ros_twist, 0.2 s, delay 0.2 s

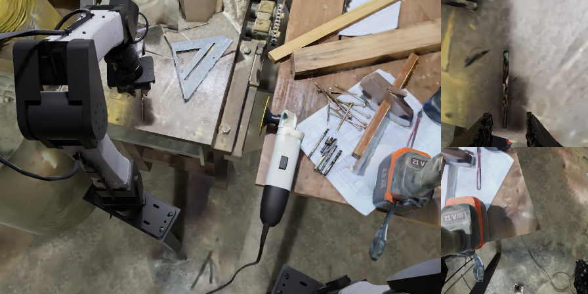R 273 -394 302, 44 2 -90, -1 -100 -2, 94. L 240 348 46, 2 -1 -100, 57 -82 2, 28. Camera -70 -31 801, 33 17 -93, 46 -89 0

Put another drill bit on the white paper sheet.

right_twist: {linear: {x: 0.000, y: 0.000, z: 0.000}, angular: {x: 0.00, y: 0.00, z: 0.00}}
right_gripper: {position: 0.094}
left_twist: {linear: {x: 0.002, y: 0.000, z: 0.003}, angular: {x: 0.00, y: 0.00, z: 0.00}}
left_gripper: {position: 0.029}
